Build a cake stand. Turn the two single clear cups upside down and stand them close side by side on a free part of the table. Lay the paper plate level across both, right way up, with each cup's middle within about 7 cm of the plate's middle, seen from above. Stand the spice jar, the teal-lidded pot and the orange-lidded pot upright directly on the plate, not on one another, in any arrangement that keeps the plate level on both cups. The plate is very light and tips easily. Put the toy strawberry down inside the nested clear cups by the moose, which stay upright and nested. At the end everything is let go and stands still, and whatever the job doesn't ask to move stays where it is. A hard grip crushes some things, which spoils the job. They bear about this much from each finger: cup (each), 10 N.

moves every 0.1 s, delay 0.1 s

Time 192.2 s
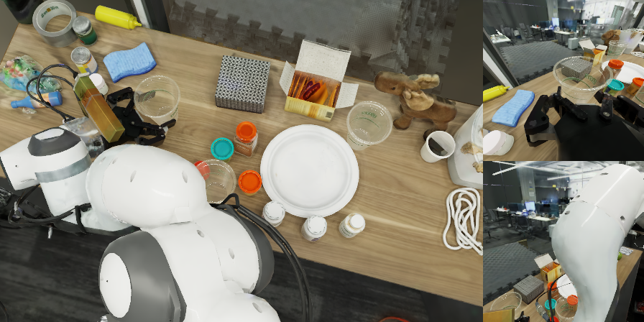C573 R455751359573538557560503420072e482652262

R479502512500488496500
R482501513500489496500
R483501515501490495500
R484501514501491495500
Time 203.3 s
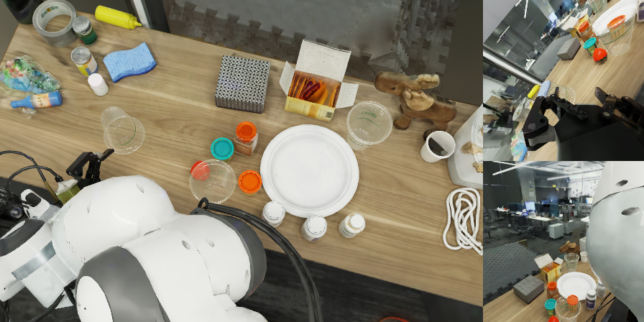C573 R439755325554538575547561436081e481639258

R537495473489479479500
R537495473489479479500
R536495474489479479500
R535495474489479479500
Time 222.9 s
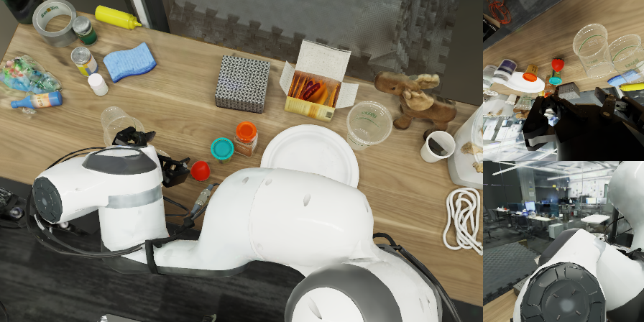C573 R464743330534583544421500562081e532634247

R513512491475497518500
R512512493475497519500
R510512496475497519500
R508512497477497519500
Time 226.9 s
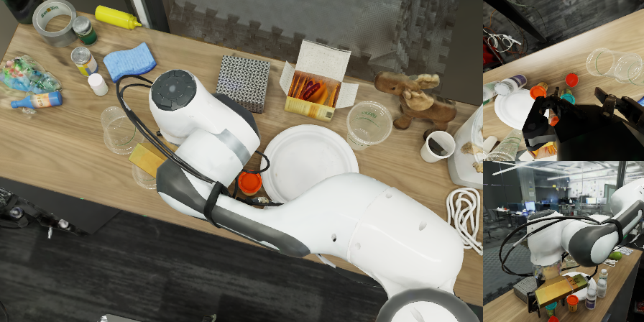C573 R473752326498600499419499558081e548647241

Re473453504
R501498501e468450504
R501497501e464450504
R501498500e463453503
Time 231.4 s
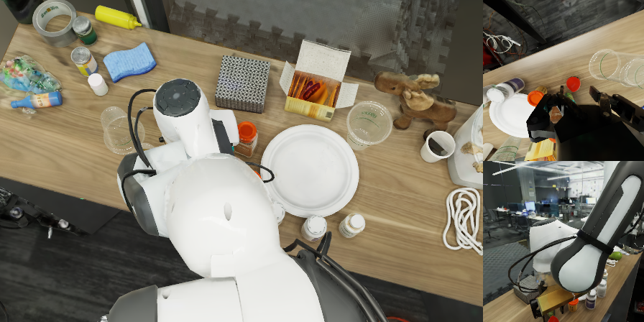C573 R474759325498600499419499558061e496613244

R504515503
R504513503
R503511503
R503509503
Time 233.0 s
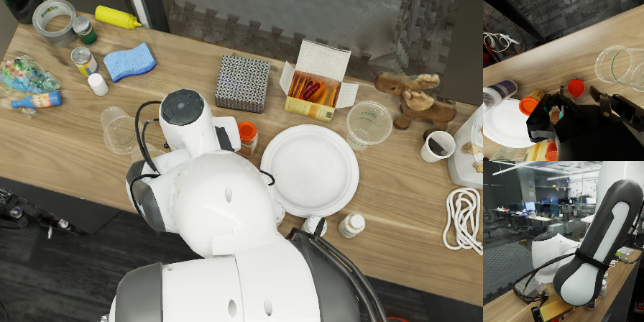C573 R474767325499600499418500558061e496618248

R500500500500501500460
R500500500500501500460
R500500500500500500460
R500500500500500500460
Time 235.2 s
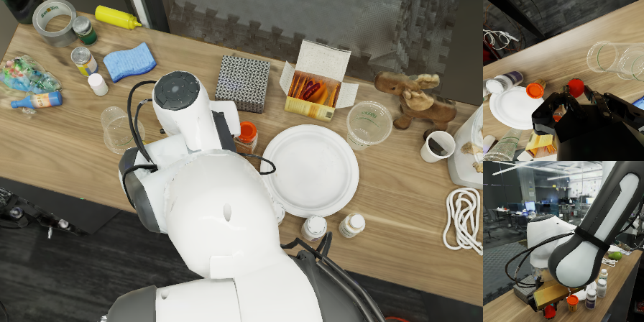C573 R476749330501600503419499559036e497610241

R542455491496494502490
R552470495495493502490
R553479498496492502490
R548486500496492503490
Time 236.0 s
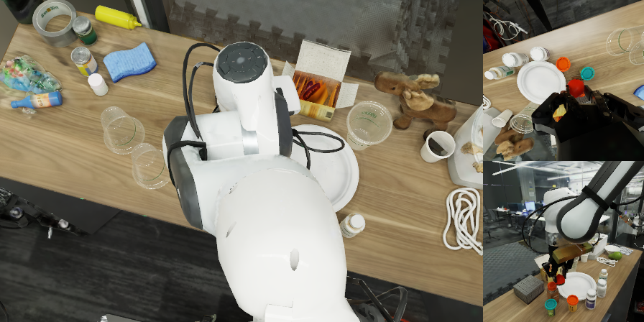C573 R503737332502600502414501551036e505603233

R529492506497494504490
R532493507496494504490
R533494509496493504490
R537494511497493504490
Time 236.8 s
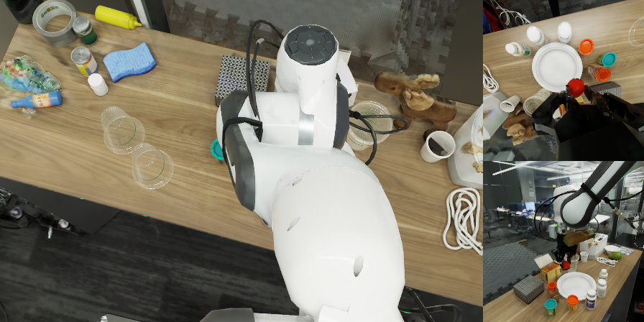C573 R526734336502600502410501543036e513606234

R532495510497493504490
R534495510497494504490
R535496511498493504490
R539495512498493504490
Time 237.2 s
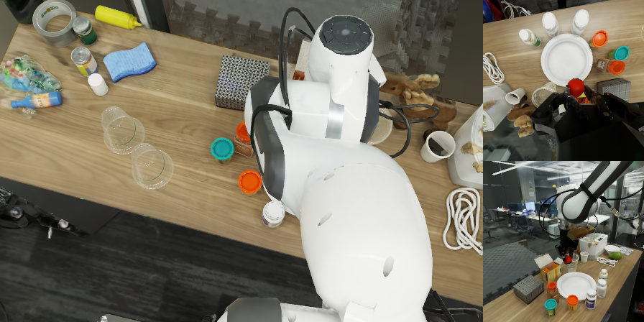C573 R537733339503600501408502539036e517608235

R531495510498494504490
R533496511498494504490
R535496512498493505490
R540495513498492505490
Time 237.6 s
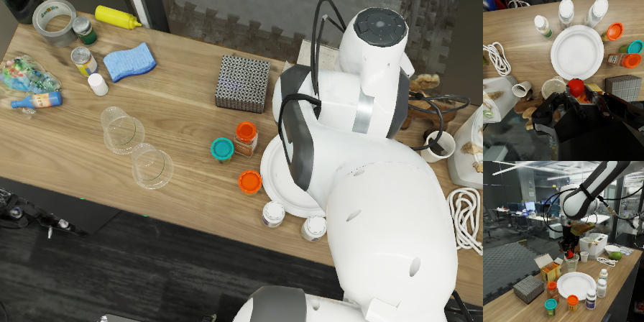C573 R549732341503600501406502534036e521611237

R531496511498494505490
R531505511498494505490
R530513511498494505490
R523514510498494505490
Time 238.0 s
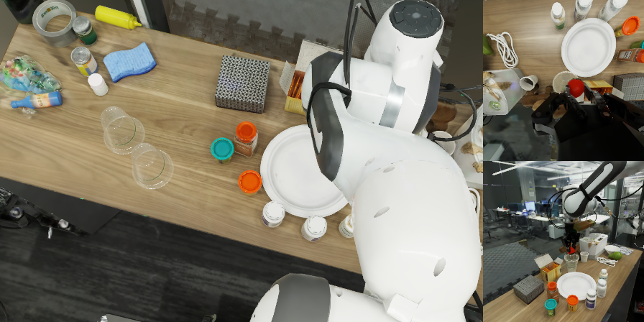C573 R560732344503600501405502530036e525616239

R515523508498496505490
R506530506498497504490
R500534504499497504490
R498534505499497503490
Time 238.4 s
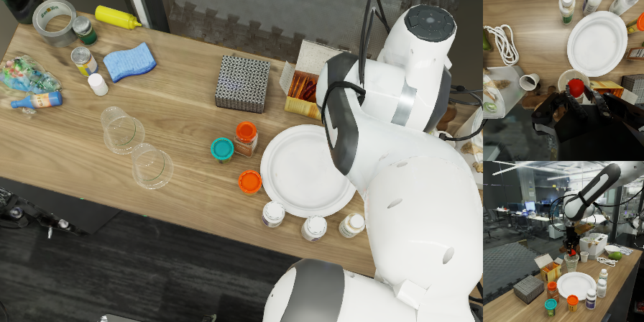C573 R563740344501600499404501529036e528621242

R500524506500497503490
R502520507501497502490
R503515507501497501490
R503513506501497501490
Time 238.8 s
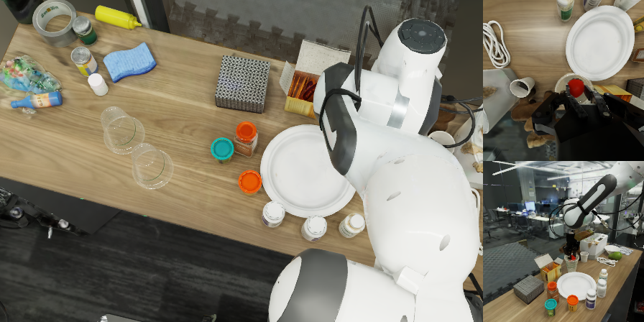C573 R563748344500600499404500529036e530626244

R503512506
R503510506
R503509506
R503507505
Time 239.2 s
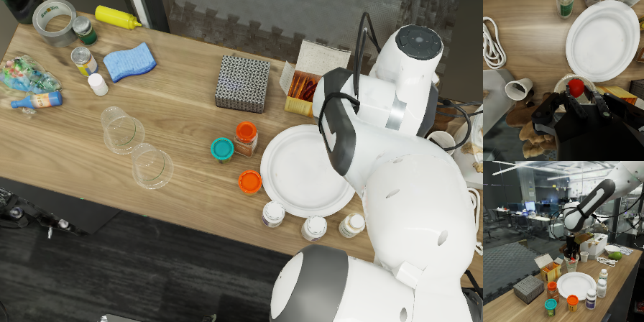C573 R563752344499600499404500529036e530628245

R503507505
R503508505
R503506505
R504504505
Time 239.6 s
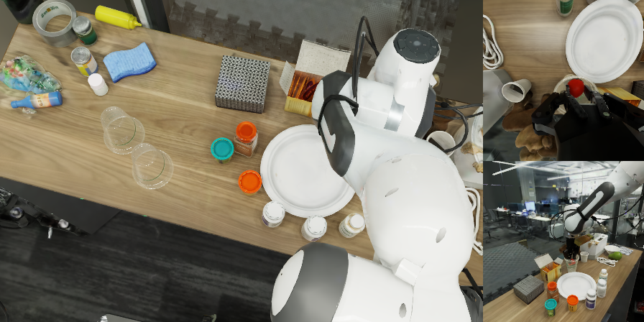C573 R563755344499600499404499529036e530629246

R504501505
R504500505
R503499505
R503499505
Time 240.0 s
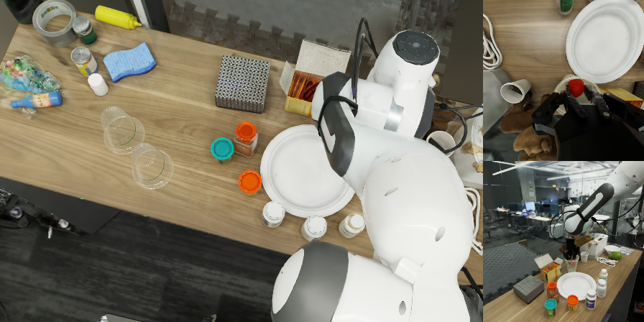C573 R563755344499600499404499528036e531630246

R502499504
R501500502
hold
hold
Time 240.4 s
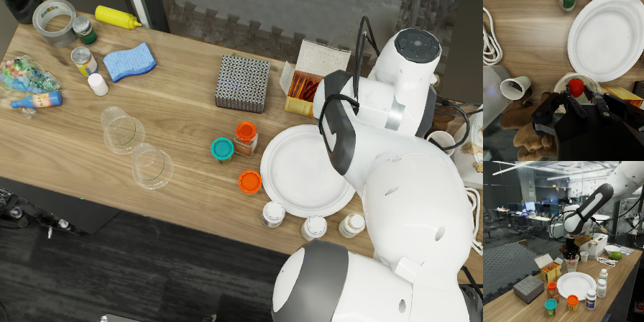C573 R564755346499600500403500526036e531630246

hold
hold
hold
hold
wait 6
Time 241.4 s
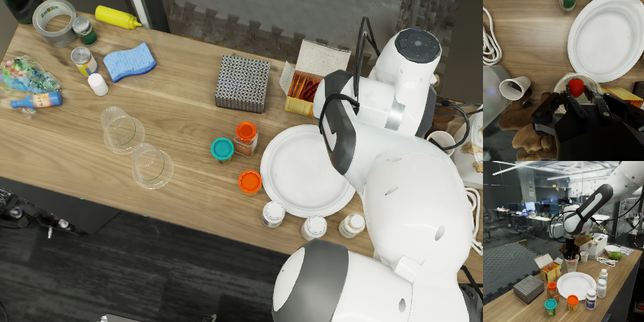C573 R563755345499600499404499526036e531631247

hold
R500499500500500500514
R500499500500500500505
R500499500500500500505
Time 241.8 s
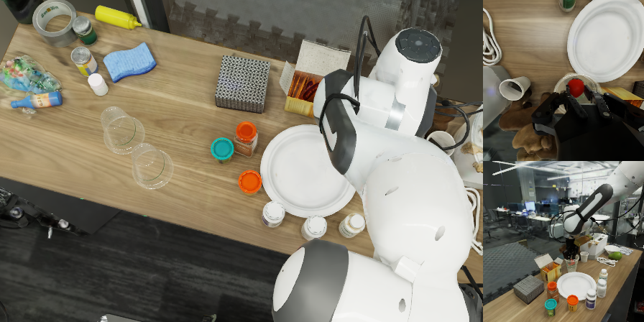C573 R563755345499600499404499526040e531631247

hold
hold
hold
hold
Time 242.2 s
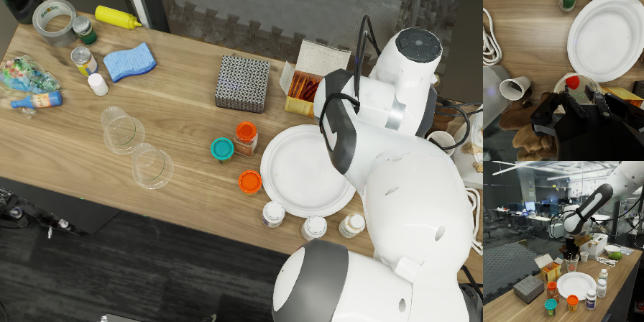C573 R563755346499600499404499527040e531630246

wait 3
R500484499
R500469499
R500460490502501504488
R500457481503502509488
R500467470505503513489
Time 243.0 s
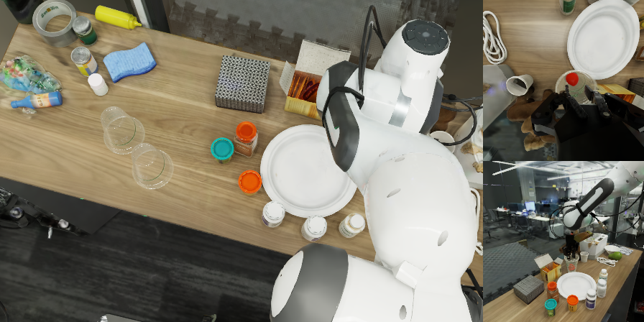C573 R564746346496600501404496527029e531626243

R501478462505503514500
R500488462505503513500
R497495471504502509500
R494496477504501508500
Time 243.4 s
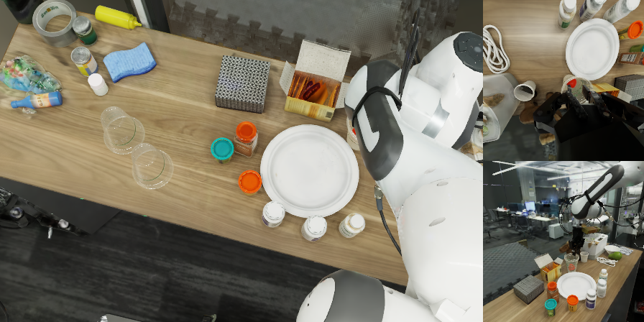C573 R566740337483598505406482530028e535620236

R492496483504501506500
R493496485505501506500
R496496486504502505500
R498496487504502504500
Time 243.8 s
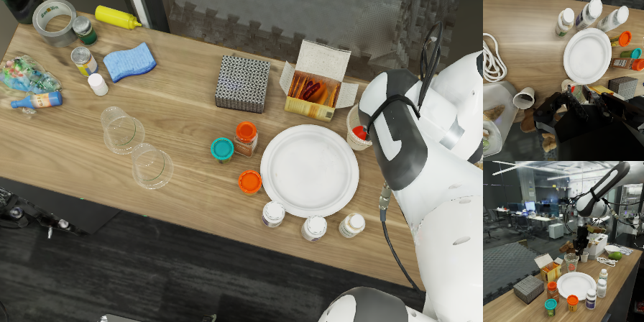C573 R565740333476597507408475530028e537617232

R499496488504502503500
R499496488504502503500
R499496490504502503500
R499497492504501502500
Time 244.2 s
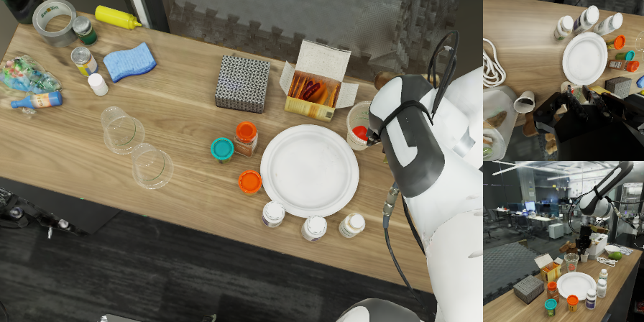C573 R565739330472595509410470531028e539616230

R499498495503501500500
R498499497
R497499498
R498499499
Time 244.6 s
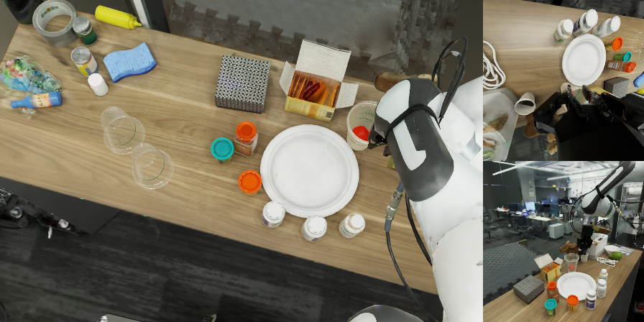C573 R565739329470595510410469531028e539615228

hold
R501499498
R501500499
R501500500
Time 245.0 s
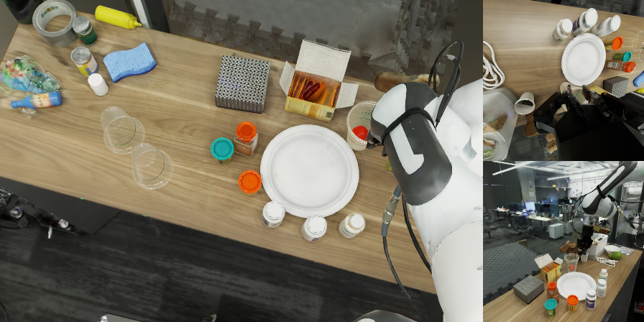C573 R564738328471595512410469531028e539614227

hold
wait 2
R501503498499500501500e502502501
R501510492498501505500e504505503
R500521483497501510500e507510505
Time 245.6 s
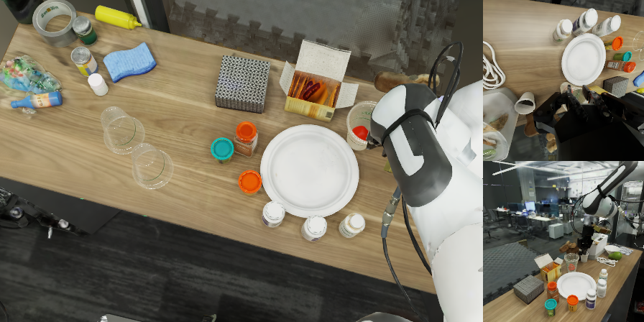C573 R564738328471595512410469531028e539614227

R499532473496502516500e511516508
R498541466496502522500e514523511
R496546464498503526500e516529514
R494545468501503528500e517534517
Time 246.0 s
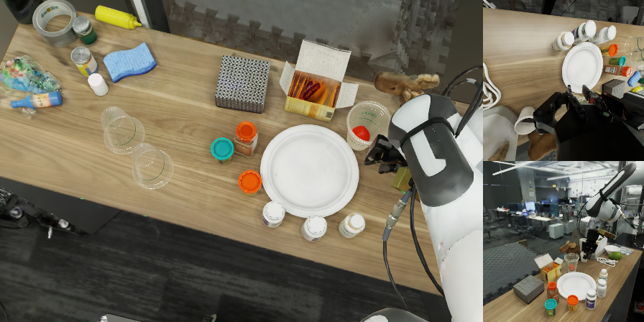C573 R563747318455589511419454537028e542618228

R494541475505504528500e517537518
R497535485509505527500e516540519
R501528493513506525500e514540519
R506523499516506521500e512540519
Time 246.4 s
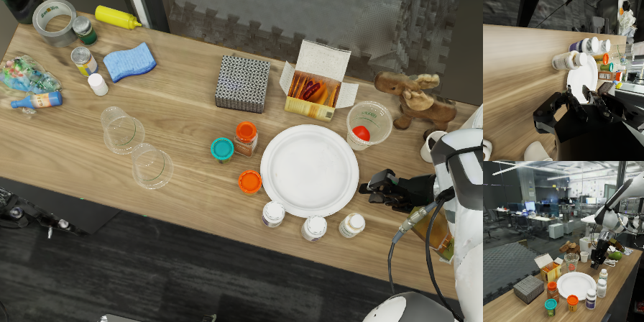C573 R561758308434572521438431538028e547625230

R510518504517506517500e510537517
R512513508517505512500e508534516
R511510510515503509500e505529514
R509506510511501505500e503523512
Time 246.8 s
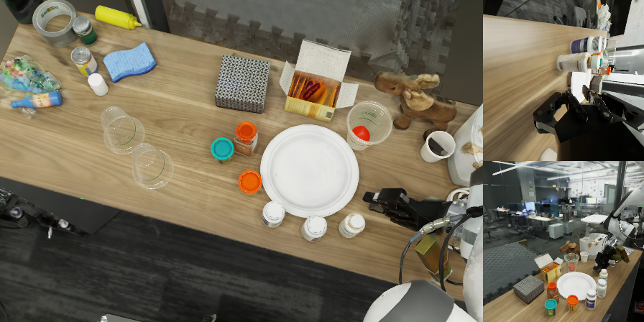C573 R564761307427556538453418531028e550632232

R505504510507499503500e500518511
R502503509504498502500
R500502509502497501500
R499502507502497501500
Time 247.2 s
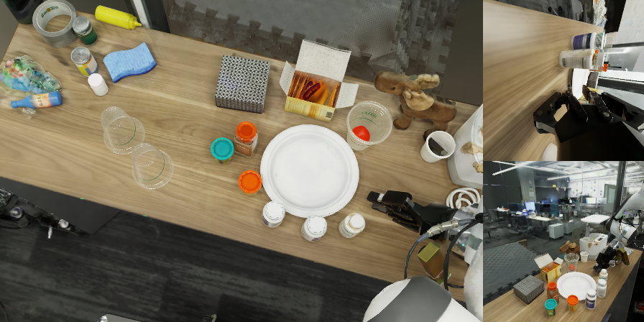C573 R565762308427553542455415528028e550634233

R500503506501497501500
R500503505501497501500
R501504504
R501504503
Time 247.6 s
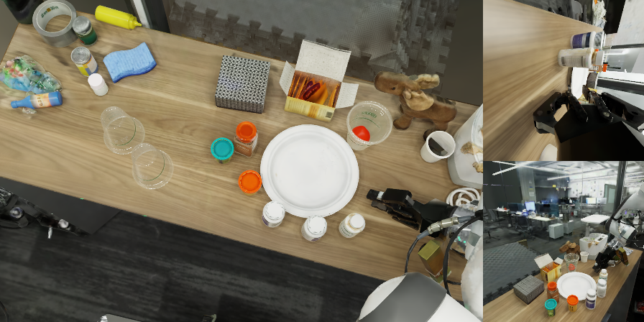C573 R565762309426553541455415527028e550636234

R500503502
hold
hold
R500498499
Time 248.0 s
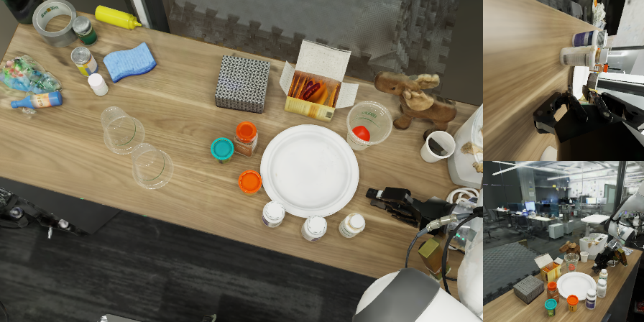C573 R565763310425552540454415526028e550637235

R500498499
R500498499
R500498499
R500498499
R500498499
R500498499
R500498499
R500498499
R499498499
R499498500
R499498499
R499498499
hold
R498499499
R498500499
hold
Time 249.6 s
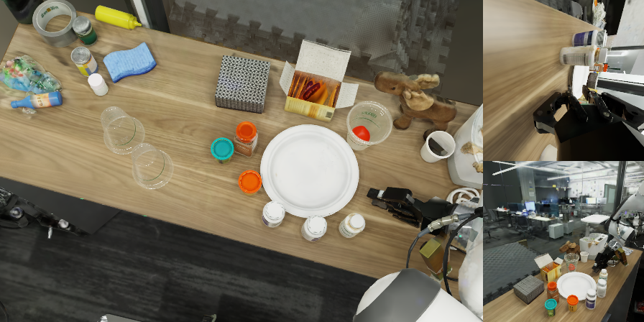C573 R565762310425552541454415526028e550637235

hold
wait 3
R497507503
R495514504
R492520506
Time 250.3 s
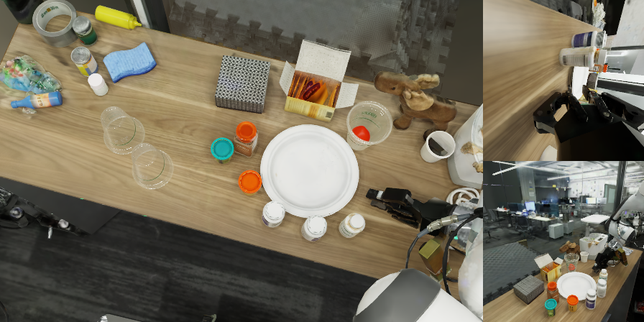C573 R565763309425552540455415526028e550637235

R491524507
R490523509
R491520510
R491515511
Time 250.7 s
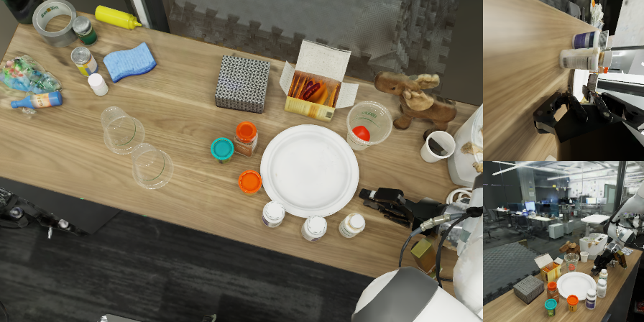C573 R561766311424551540457414526028e550639236

R491512511
R491511510
R492511509
R494510508
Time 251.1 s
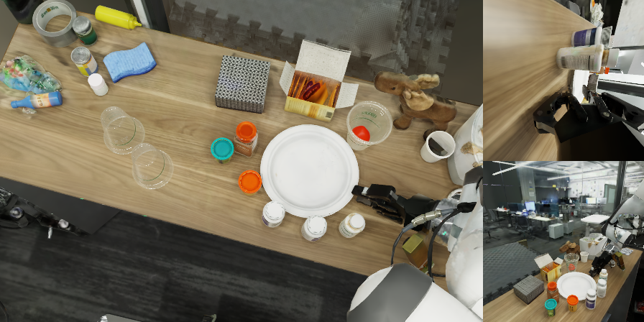C573 R558766313424550540457414526028e549639237

R494509507
R494509507
R494508507
R497508505
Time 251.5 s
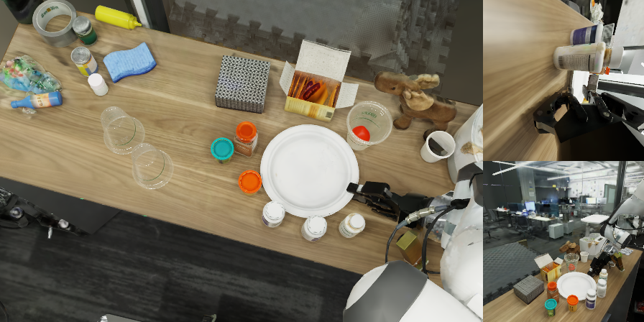C573 R555767314424550540457414526028e548639238

R499507504500501497500
R501507503500501497500
R502506503
R502506502
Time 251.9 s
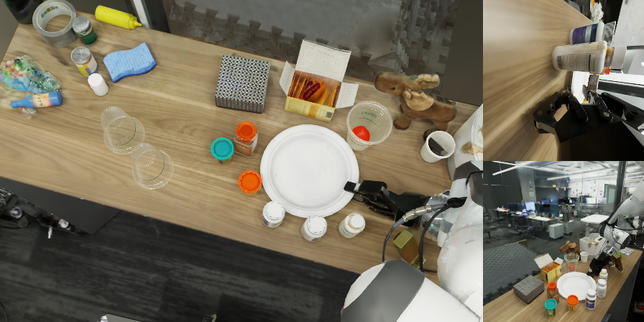C573 R555767315424550541457414526028e548639238

R502506502
R501505502
R500504502
R499502501
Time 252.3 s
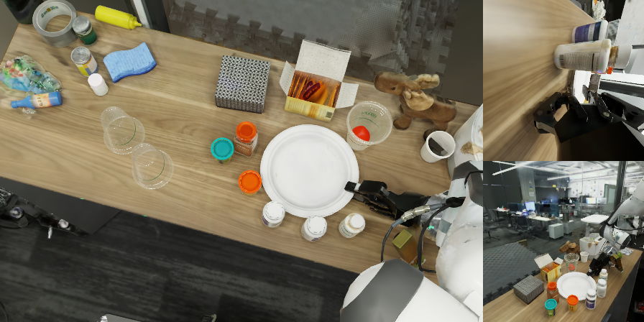C573 R555768315425552541455415526028e547639239

hold
hold
hold
hold
R501500500500500500472
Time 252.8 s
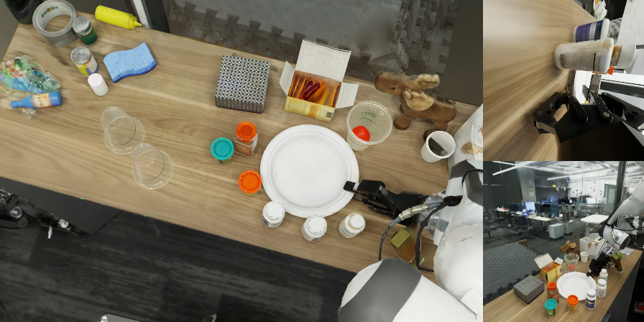C573 R555769315425552541455415526028e547639239

R501500500500500500472
R501500500500500500474
R501500500500500500483
R501500500500500500491
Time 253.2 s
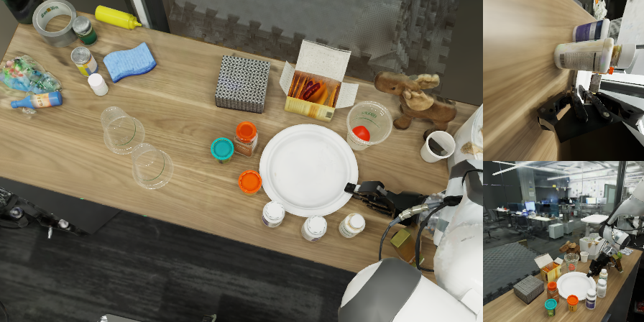C573 R555769315425552541454415526009e547639239

R501500500500500500491
R501500500500500500491
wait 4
R499492502
R497485504501500501491
R494477506
R491472507501500503491
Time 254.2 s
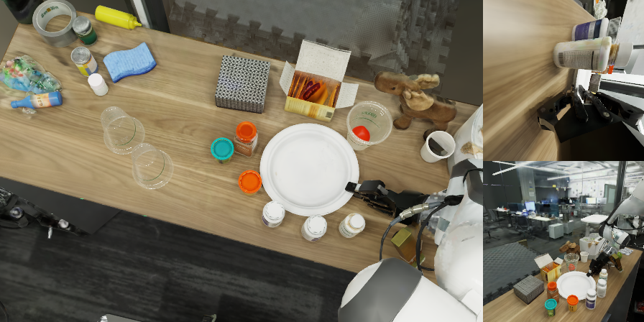C573 R556767316426553541454415525009e547638239

R487467507500500503491
R484465506499500503491
R482462506498500503492
R480460505498500502492
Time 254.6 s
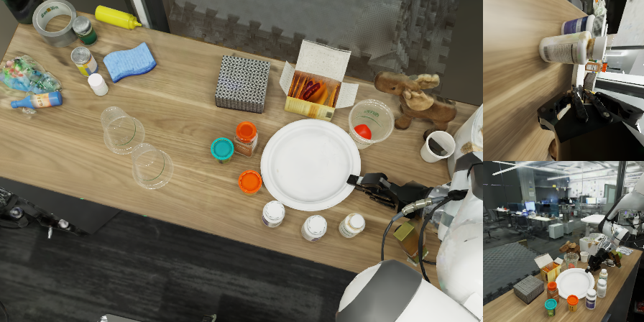C573 R554759319426552542454415524007e545632238

R480459505497500501493
R479459504496500500493
R480460503495501498494
R480461502494501496494
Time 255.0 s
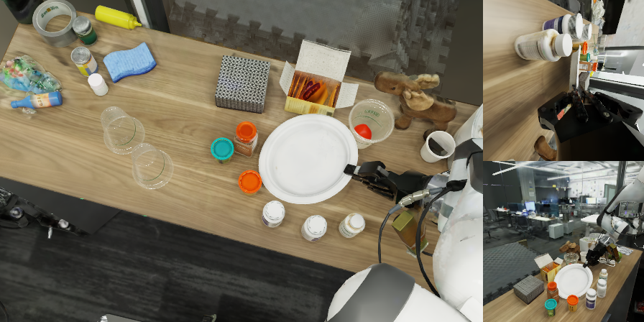C573 R550748322426553542453415524005e540625236

R484461499494501495495
R488459497494500495495
R494455493495500497495
R500453490495500499495
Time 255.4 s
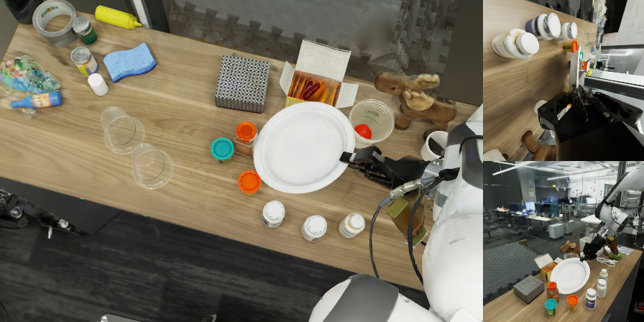C573 R547736324429556541450417526005e535616233

R501448489497500502495
R499443489498499505495
R496457489498498505495
R495474489497498504495
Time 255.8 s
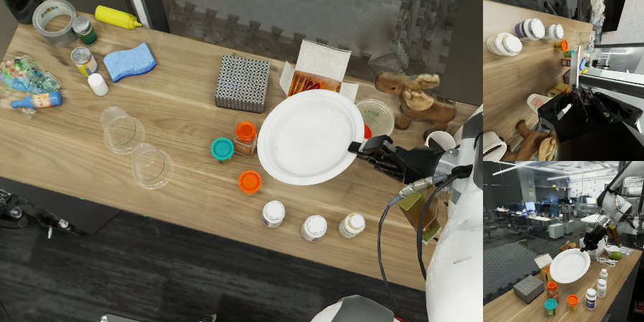C573 R549721324429555543451417525005e531609228

R495489489496498503495
R494498490496498503495
R494500491496498503495
R495499492496498503495
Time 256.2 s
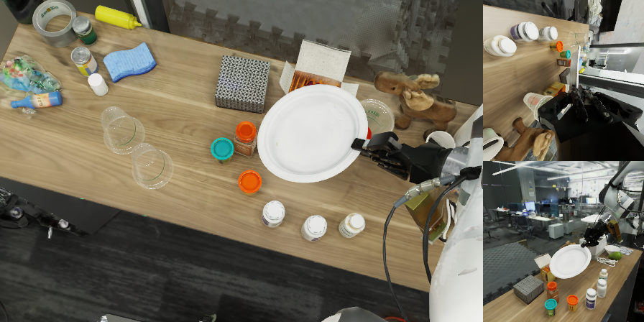C573 R548719323428555543452416526005e530607226

R497498494497498502495
R499498496
R501498499
R501498501
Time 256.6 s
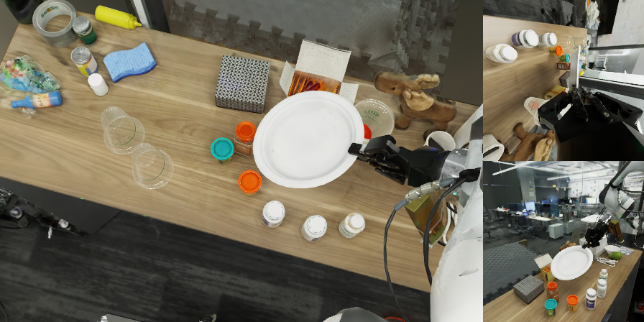C573 R547719321426554540453416527005e531607226

R502498502
R501498502
R501499502
hold
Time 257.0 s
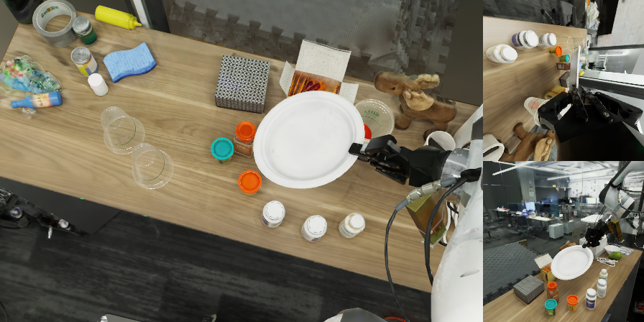C573 R547719321426554540453416527005e531607226

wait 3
R485498500501501501495
R471495500502502502495
R457492500502503503495
R461492500503503502495
